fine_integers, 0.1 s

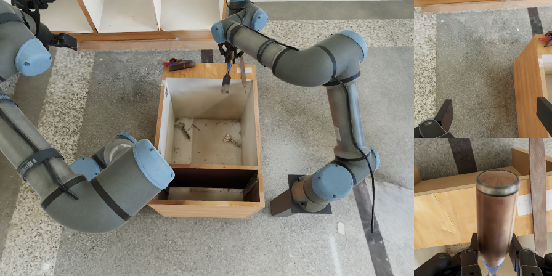R 644 -99 75, -24 3 -97, -16 -99 1, 35. L 377 495 423, 47 -1 -88, 1 -100 2, 88. Camera -214 10 1065, 40 0 -92, 2 -100 1
64449,-9862,7481,-30950,2518,3890,3465,37699,49486,42306,30351,177,7512,8759

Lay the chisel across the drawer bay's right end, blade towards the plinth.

58922,-10163,10805,-31267,-2224,4014,0,37699,49487,42311,30352,177,7513,8760
